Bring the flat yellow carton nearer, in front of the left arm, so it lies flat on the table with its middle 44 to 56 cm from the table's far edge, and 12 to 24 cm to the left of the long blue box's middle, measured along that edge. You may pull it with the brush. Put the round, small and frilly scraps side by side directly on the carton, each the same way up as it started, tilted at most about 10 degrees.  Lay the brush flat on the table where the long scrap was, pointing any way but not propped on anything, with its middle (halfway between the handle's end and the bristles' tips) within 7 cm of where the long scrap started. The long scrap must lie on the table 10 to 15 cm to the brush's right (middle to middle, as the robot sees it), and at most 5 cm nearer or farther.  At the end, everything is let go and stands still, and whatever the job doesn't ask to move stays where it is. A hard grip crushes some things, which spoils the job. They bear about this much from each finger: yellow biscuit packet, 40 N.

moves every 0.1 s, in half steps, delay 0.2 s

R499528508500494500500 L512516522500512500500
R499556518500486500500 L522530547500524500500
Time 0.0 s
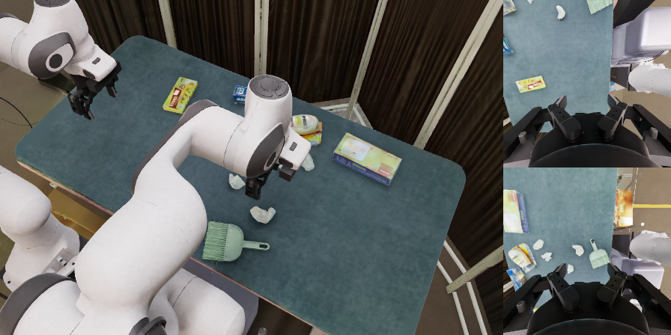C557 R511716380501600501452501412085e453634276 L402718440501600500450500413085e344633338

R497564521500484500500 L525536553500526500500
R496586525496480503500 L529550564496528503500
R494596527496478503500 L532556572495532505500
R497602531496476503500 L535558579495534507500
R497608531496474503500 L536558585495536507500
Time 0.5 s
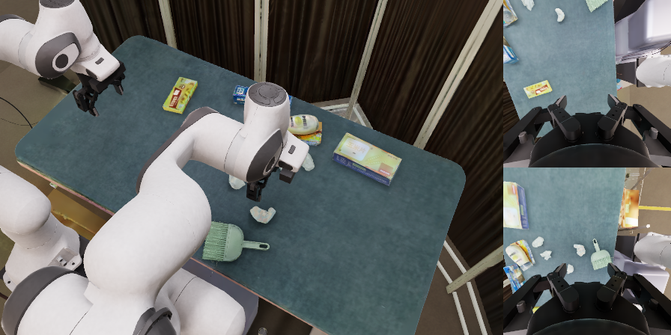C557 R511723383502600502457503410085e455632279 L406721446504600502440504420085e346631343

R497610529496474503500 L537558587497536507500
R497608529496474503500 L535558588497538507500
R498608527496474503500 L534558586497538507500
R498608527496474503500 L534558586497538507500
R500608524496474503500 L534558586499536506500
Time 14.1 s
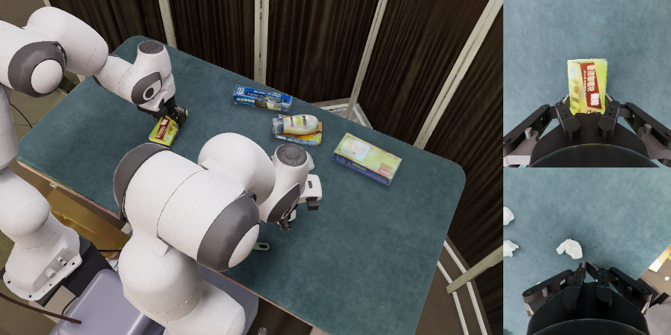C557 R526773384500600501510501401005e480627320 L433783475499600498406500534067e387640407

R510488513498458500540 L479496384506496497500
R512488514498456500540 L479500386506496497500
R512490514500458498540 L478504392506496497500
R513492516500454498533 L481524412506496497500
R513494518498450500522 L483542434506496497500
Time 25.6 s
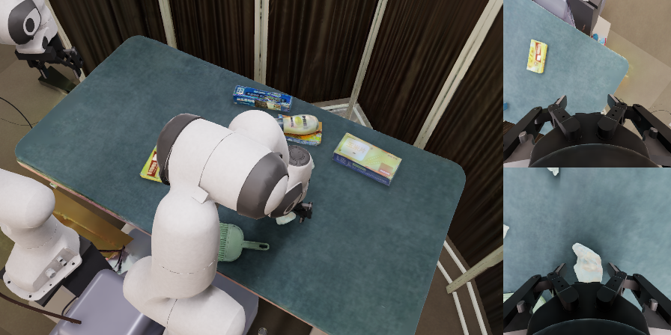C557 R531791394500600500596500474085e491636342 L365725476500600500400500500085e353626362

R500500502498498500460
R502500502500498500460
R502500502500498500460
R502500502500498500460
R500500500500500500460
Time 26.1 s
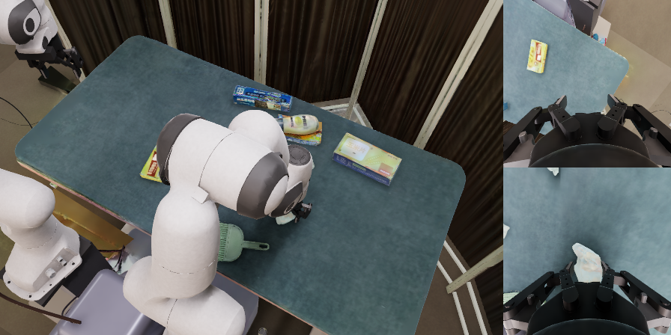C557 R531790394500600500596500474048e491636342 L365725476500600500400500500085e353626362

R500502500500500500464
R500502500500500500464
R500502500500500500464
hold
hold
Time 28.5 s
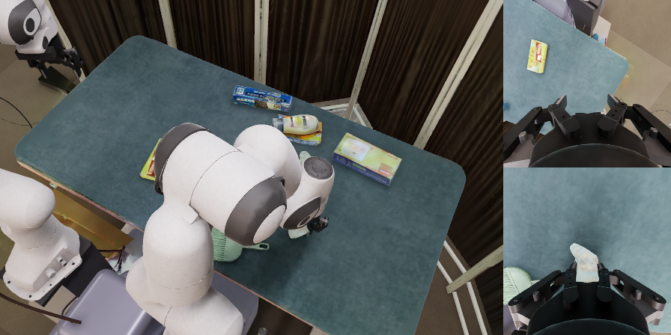C557 R540784379498600499597501475036e491632332 L365725476500600500400500500085e353626362

R503530495
R504532497
R504532497
R502526500
R501520504
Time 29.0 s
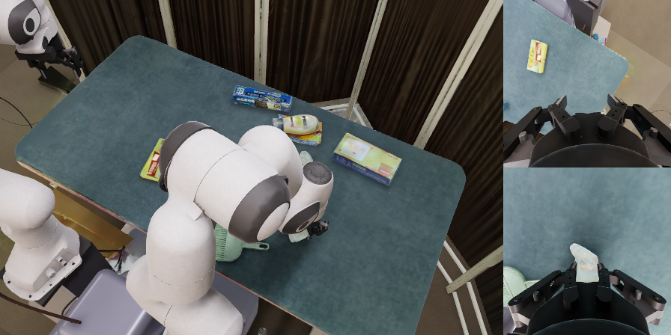C557 R541787378499600498597500477036e492633333 L365725476500600500400500500085e353626362

R501514506
R501508508
R503506508
R503506508
R503506506
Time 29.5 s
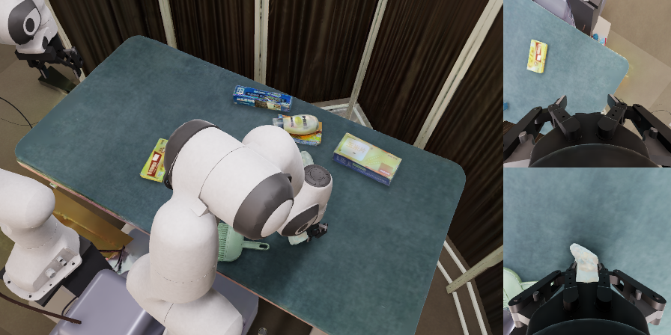C557 R541789377499600498597500477036e494634335 L365725476500600500400500500085e353626362

R500508502
R500506500
hold
hold
hold
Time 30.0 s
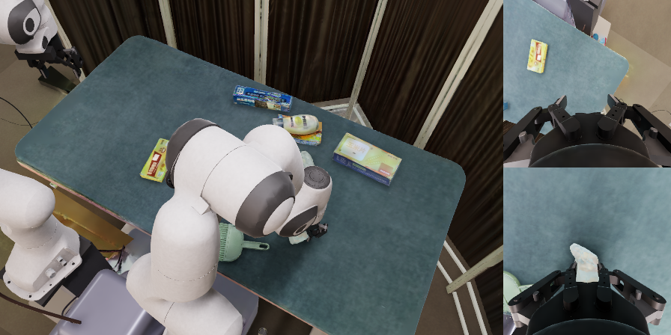C557 R541790378500600500597500476036e494634336 L365725476500600500400500500085e353626362

hold
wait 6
R498498500500500500540
R498496500500500500540
R498496500500500500540
R498496500500500500540
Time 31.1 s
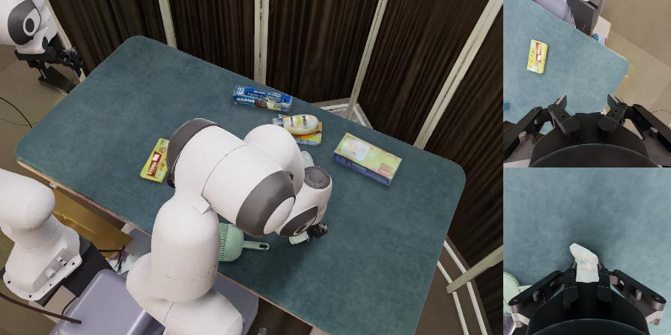C557 R541790378500600500597500476040e494635336 L365725476500600500400500500085e353626362

R498492500500500500529
R498488500500500500517
R498456500500500500506
R496422501
R477412518
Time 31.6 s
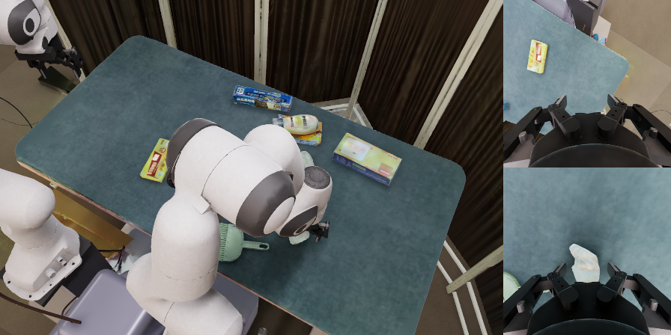C557 R541790378500600500597500476085e494634335 L365725476500600500400500500085e353626362

R457412533
R438424545
R446452529
R440472530
R438486532494502499500
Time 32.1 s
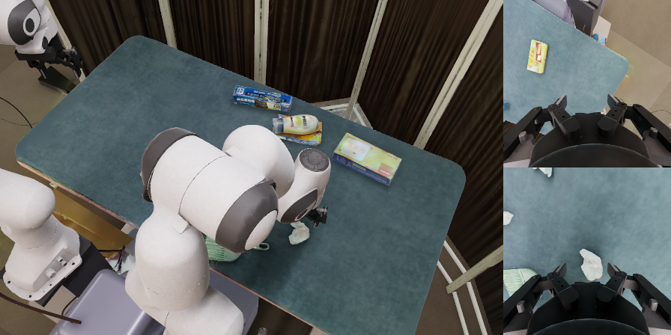C557 R537777385499600502597501477085e487630328 L365725476500600500400500500085e353626362

R430490540494502499500
R441492534494502499500
R442490542495502497500
R443490546495504497500
R440492553495504497500
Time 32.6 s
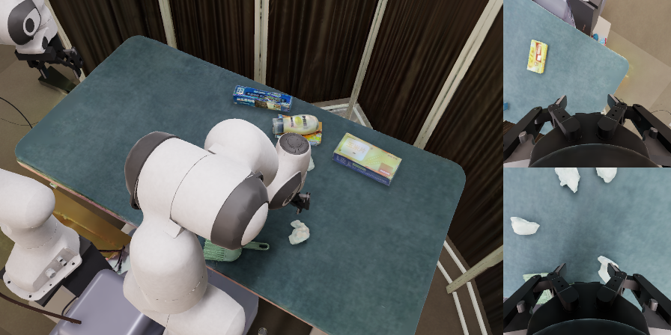C557 R525775394499600502597502477085e483629327 L365725476500600500400500500085e353626362

R450494543493504497500
R449498545493502497500
R447502549493502497500
R442506556493502497500
R455510546493502497500
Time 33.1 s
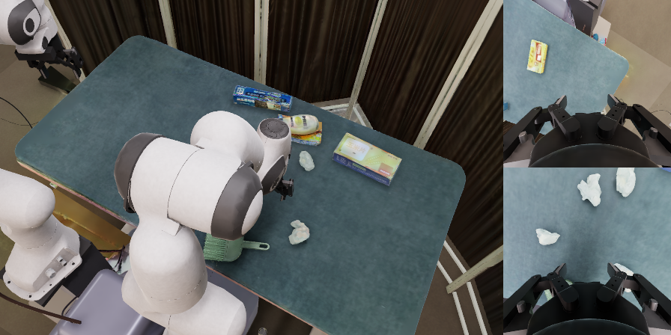C557 R514773404499600503597502477085e480629329 L365725476500600500400500500085e353626362

R452516551493502497500
R452520553491504497500
R450522555491504497500
R456520550493504495500
R463524545493502495500
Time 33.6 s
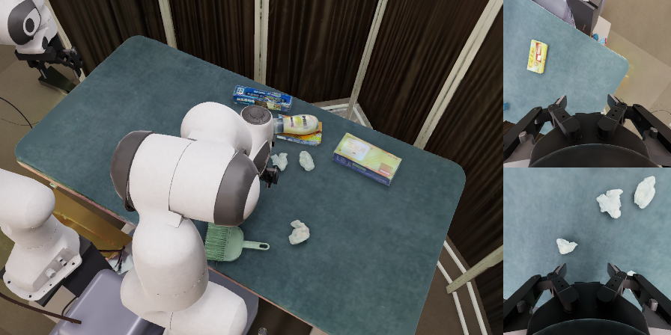C557 R503772414498600503597503477085e479630333 L365725476500600500400500500085e353626362

R473528535493502495500
R480528528493502495500
R485526523493504495500
R489524518495504495500
R490522516495504495500
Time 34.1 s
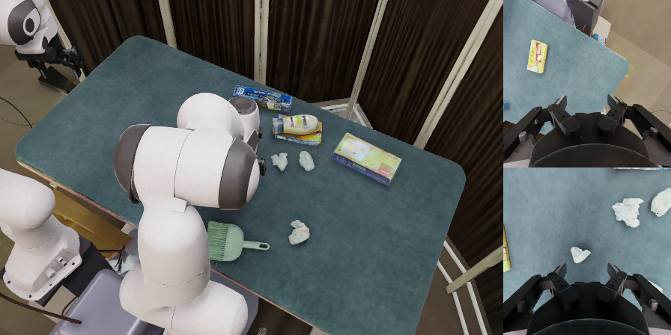C557 R496775421498600502597503477085e478632339 L365725476500600500400500500085e353626362

R492520515495502495500
R492518515495502495500
R492518515495502495500
R494518513495502495500
R499516508495502495500
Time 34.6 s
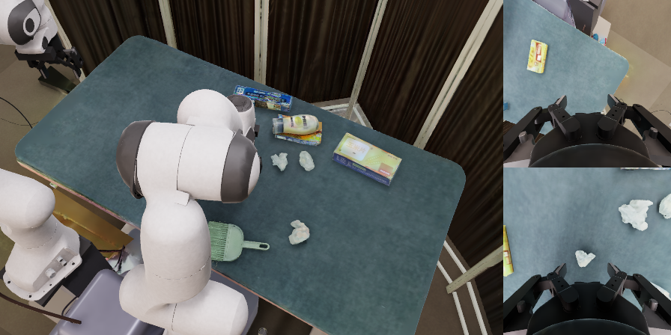C557 R493777424497600501597503477085e478634342 L365725476500600500400500500085e353626362

R503514504495504495500
R504512501497504494500
R506510499497504494500
R506510499497502494500
R504510501497502494500
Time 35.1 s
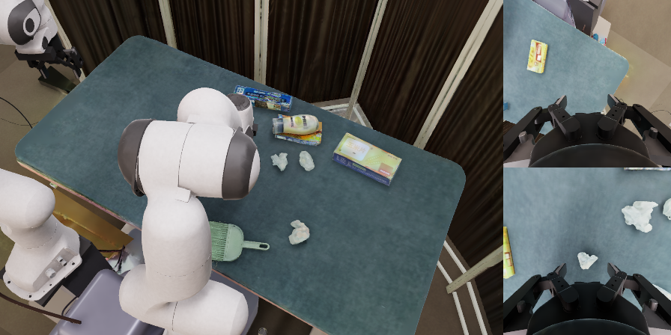C557 R492777425497600501597503477085e479634344 L365725476500600500400500500085e353626362

R504508501
R502506502
hold
hold
R504496499
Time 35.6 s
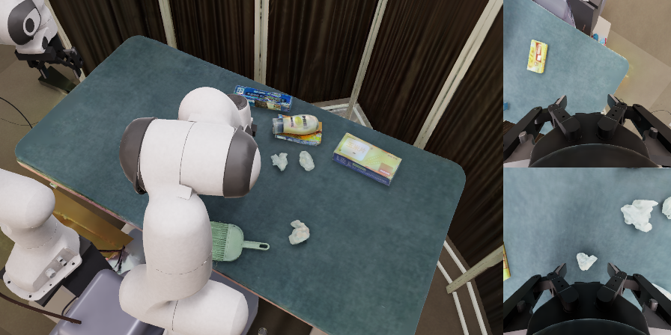C557 R492779425500600500597500476085e479635345 L365725476500600500400500500085e353626362

R502496500
R502496498
hold
hold
hold
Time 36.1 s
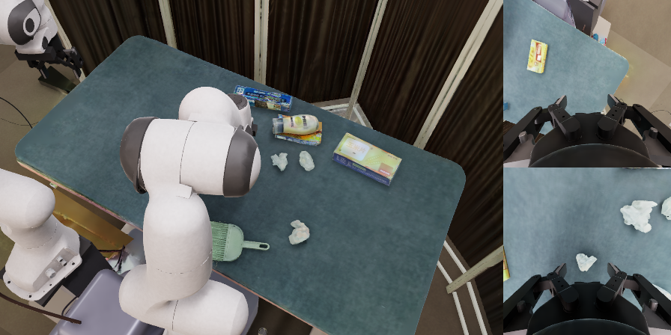C557 R492779426500600500597500476085e479635345 L365725476500600500400500500085e353626362

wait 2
R499514496500502500500
R499530494500504500500
R499530494
R497540496
R498544500
R498544502
R499540504
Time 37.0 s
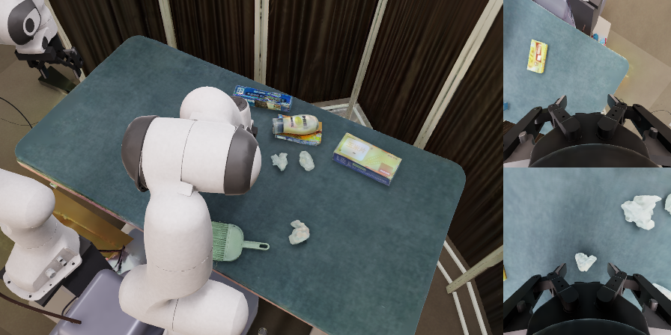C557 R492782425500600498597499474085e479636347 L365725476500600500400500500085e353626362

R501536504
R501532506
R501530508
R499530508
R500526510
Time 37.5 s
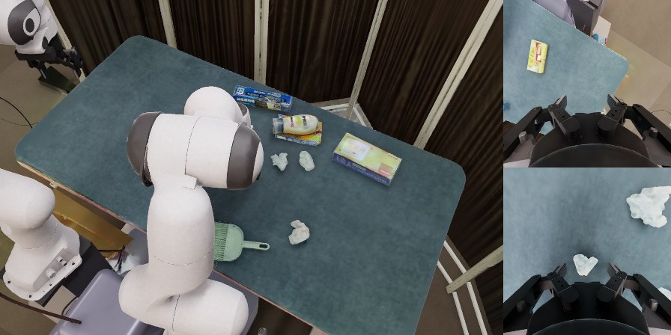C557 R492787424500600498597499474085e480638350 L365725476500600500400500500085e353626362

R500522510
R500516510
R502512512
R502510512
R502510512
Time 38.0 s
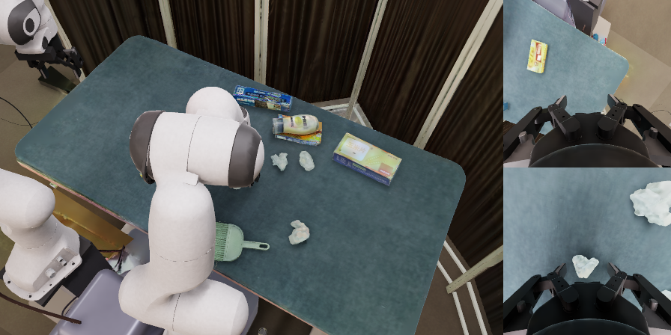C557 R492789424500600498597499474085e481639352 L365725476500600500400500500085e353626362

R501512508
R501510506
R500506502
R500502502
hold
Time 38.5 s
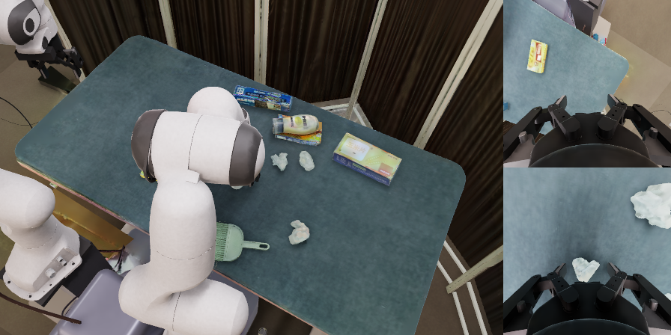C557 R492790425500600500597500474085e481640353 L365725476500600500400500500085e353626362

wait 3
R500496498
R500496498
R500496498
R500496498
R500496498
R500496498500502500460
R500496498500502500460
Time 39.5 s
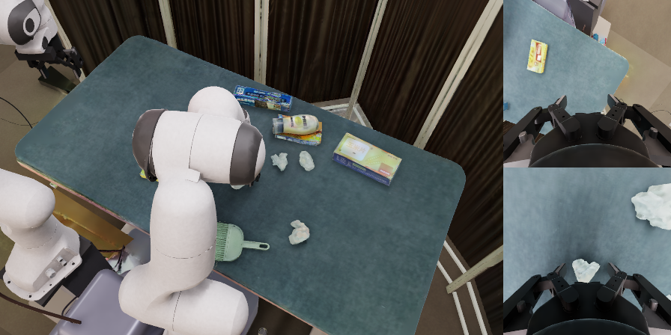C557 R492791425500600500597500474085e481641354 L365725476500600500400500500085e353626362

R500498498500502500460
R500496498500500500460
R500496498500500500460
R500498498500500500460
R499498496500500500461
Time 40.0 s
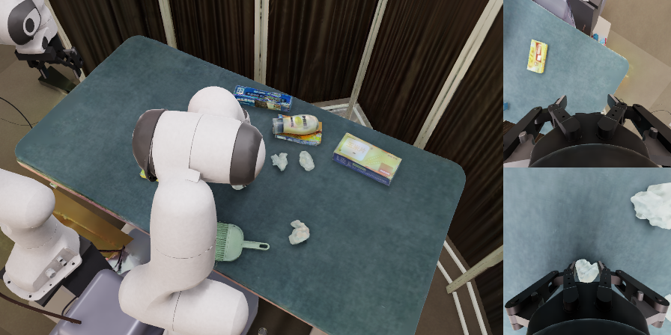C557 R492791425500600500596500473040e481641354 L365725476500600500400500500085e353626362

R499500496498500500462
R499500496498500500462
R499500496
R499500496
R499500496
hold
R496470499500498500490
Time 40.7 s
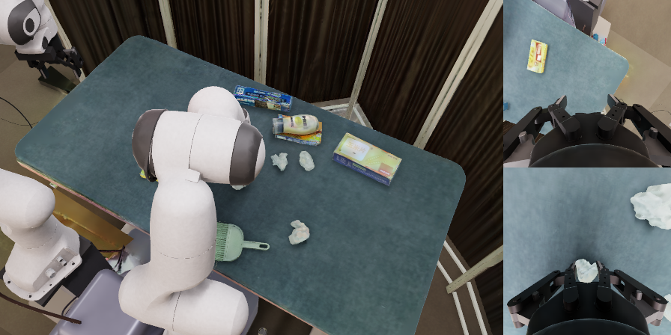C557 R492791425500600500596500473038e481640353 L365725476500600500400500500085e353626362

R490440500500496500490
R457418507500490500490
R421406511500486500490
R397426513500482500490
R386452511500484498490
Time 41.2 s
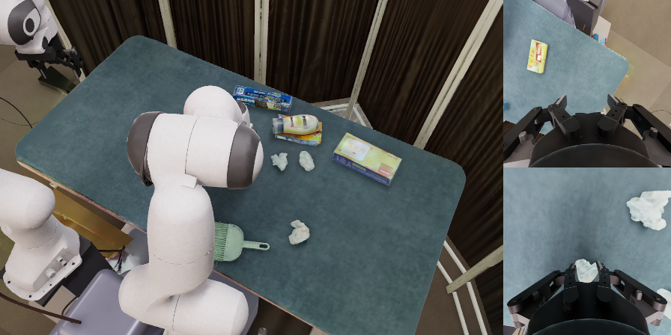C557 R491784426500600498597499475038e479638350 L365725476500600500400500500085e353626362

R390476508500486498490
R398496507498488498490
R402504510498488500490
R405506514498488500490
R434504515498490500490
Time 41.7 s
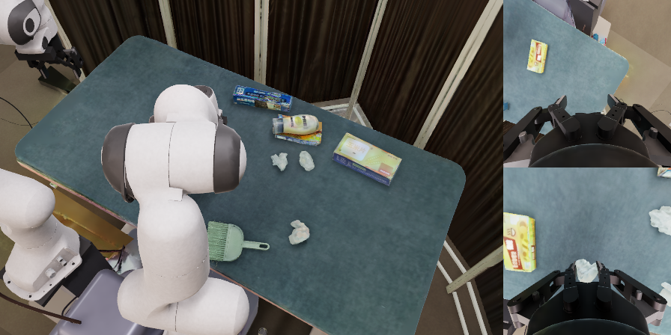C557 R471775428502600498599498484038e473634343 L365725476500600500400500500085e353626362

R431506522498490500490
R425508525498490498490
R410510529498490498490
R395516529496488501490
R389520530496488501490
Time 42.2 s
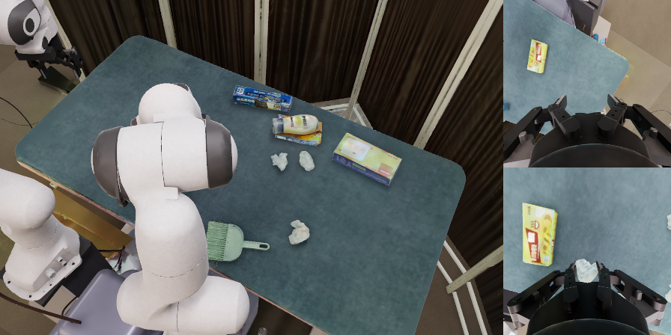C557 R457774428503600498600496491038e469634344 L365725476500600500400500500085e353626362

R390524532496488501490
R396528531496488501490
R404532532496488503490
R414534530496490503490
R428534528498492502490
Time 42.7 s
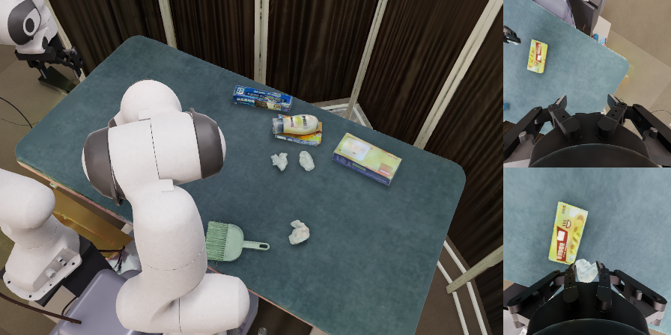C557 R439774431505600497600495499038e465636347 L365725476500600500400500500085e353626362

R447530523498494502490
R461534521
R472538517
R476540516
R476540516
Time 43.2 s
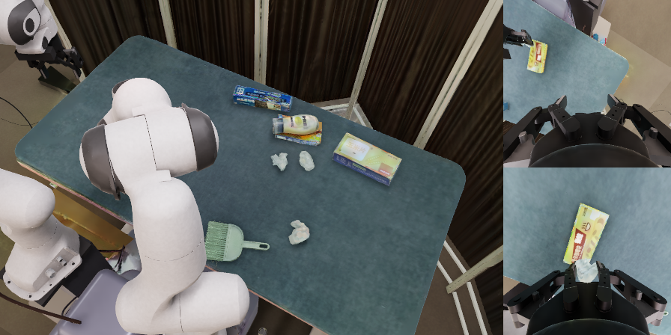C557 R429776433505600497600495503038e462639352 L365725476500600500400500500085e353626362

R475540518
R475540518
R473540521
R475538520
R477532520
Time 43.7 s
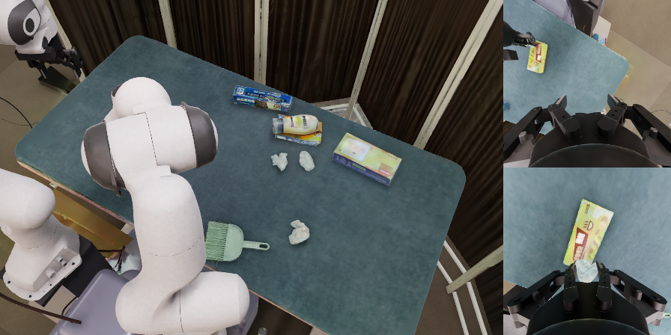C557 R428780432506600496600494503038e461641354 L365725476500600500400500500085e353626362

R481526519
R483522519
R483520519
R486518516
R490516512
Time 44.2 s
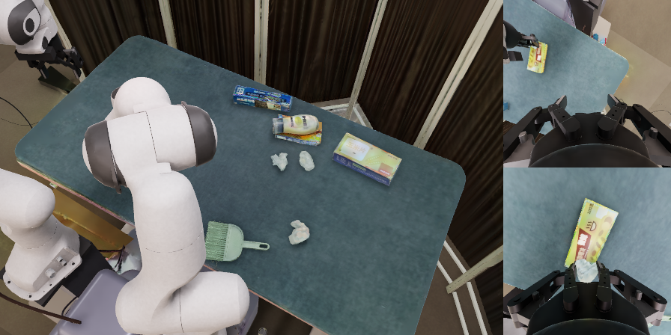C557 R427782433505600496600495503038e461643356 L365725476500600500400500500085e353626362

R495510507
R498502502
hold
R502494498
R502494498
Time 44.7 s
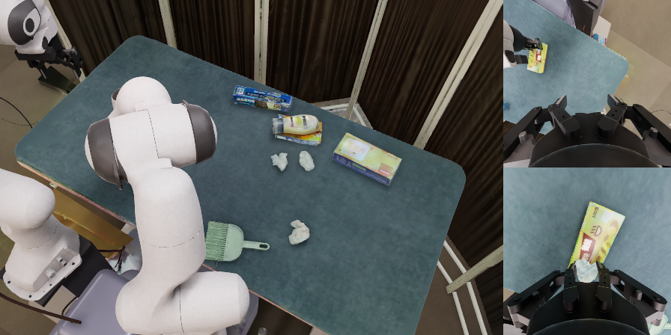C557 R425785435504600496600496503038e461645359 L365725476500600500400500500085e353626362

R503494495
R503494495
R503494495
R503494495
R503494495
R503494495
R503496495
R503498495
R503500493
R503500493
R501500496
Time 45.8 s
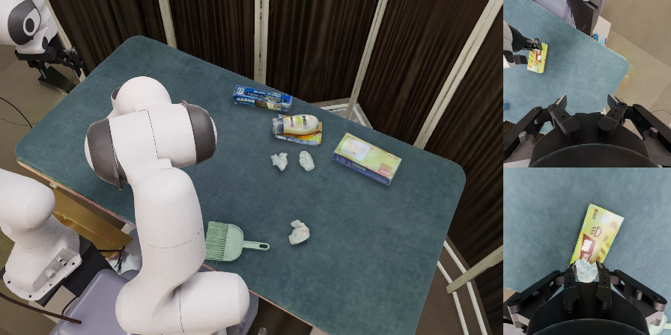C557 R425784436504600497600496503038e461644359 L365725476500600500400500500085e353626362

hold
hold
hold
R500500502500500500522
R500500502500500500522
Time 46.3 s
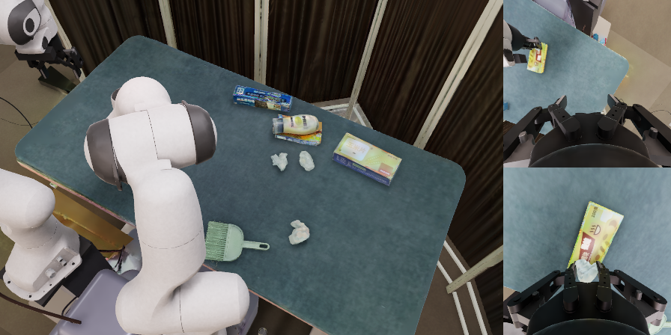C557 R425784435504600497600496504038e461644358 L365725476500600500400500500085e353626362

R500498502500500500522
R500498502500500500516
R500494502
R500492500
R500458500
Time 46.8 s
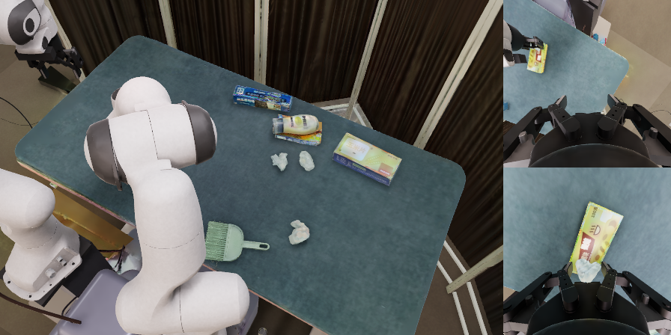C557 R426784435504600497600496503060e461644358 L365725476500600500400500500085e353626362

R500426500
R526416500498500500514
R548418498496498503514
R568430497497498505513
R553458491495498507500
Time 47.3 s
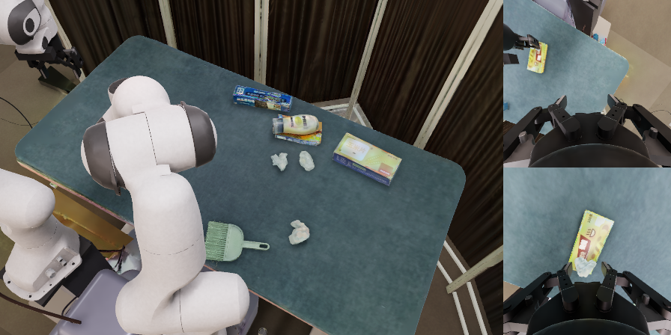C557 R428776437506600498600494503067e461641354 L365725476500600500400500500085e353626362

R559478490495496509500
R561492490493496509500
R572496492493494509500
R562496494495496509500
R566496497495496509500
